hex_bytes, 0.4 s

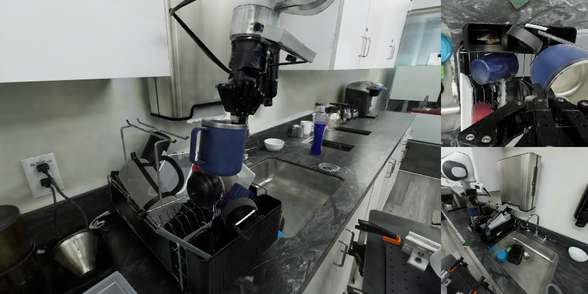R 35 118 443, -15 98 -14, -68 -20 -70, 5. Camera 472, 0 34 94, 100 1 0

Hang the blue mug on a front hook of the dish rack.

6507EE8F66987FF7F9FFF
